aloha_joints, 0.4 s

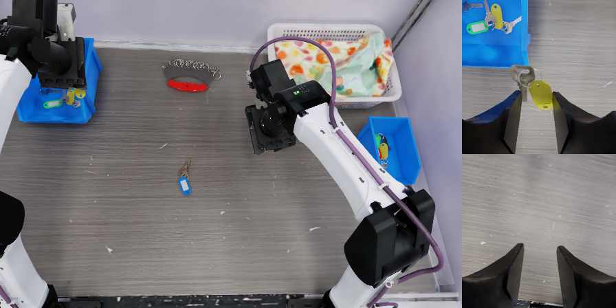R joints 24 106 95 -62 5 10, 354 -155 138, 30 5 -95, 24 -97 2, 37. L joints -5 115 118 -61 -4 -6, 470 274 202, 53 3 -85, 5 -100 0, 35. Camera 12 -16 849, 41 -7 -91, -1 -100 7
[-0.085, 2.005, 2.056, -1.065, -0.071, -0.112, 0.40, 0.417, 1.849, 1.662, -1.081, 0.085, 0.166, 0.42]

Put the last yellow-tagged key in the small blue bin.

[0.144, 2.171, 2.182, -0.850, 0.063, 0.151, 0.33, 0.702, 2.096, 1.883, -1.107, 0.120, 0.421, 0.43]
